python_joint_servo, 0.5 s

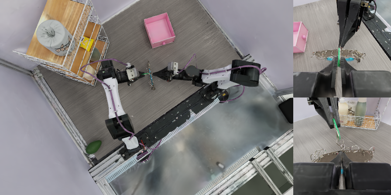R joints 44 80 18 64 -5 1, 268 -25 157, 65 76 3, 76 -65 -1, 2. L joints -19 113 97 -80 76 97, 296 38 201, -35 -91 -25, -93 36 -3, 3. Camera 90 154 1181, 9 -6 -99, -58 -81 0
right.servo_j([0.769, 1.396, 0.311, 1.118, -0.087, 0.009])
right.gripper.move(0.002)
left.servo_j([-0.329, 1.973, 1.700, -1.393, 1.322, 1.700])
left.gripper.move(0.003)

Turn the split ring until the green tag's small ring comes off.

right.servo_j([0.761, 1.466, 0.278, 1.294, -0.085, 0.006])
right.gripper.move(0.000)
left.servo_j([-0.321, 1.996, 1.624, -1.313, 1.322, 1.674])
left.gripper.move(0.000)
